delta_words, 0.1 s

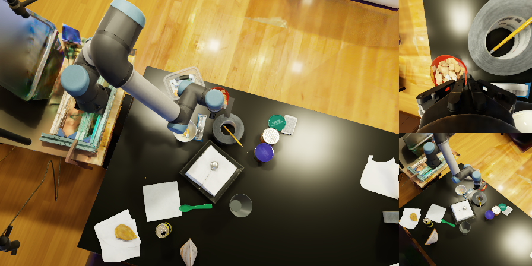R 81 1347 485, 6 97 22, -27 22 -94, 3. Camera 1405, 0 97 26, 100 0 0

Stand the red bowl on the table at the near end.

R right 1 up 6 near 1 tipaway 0 close 3
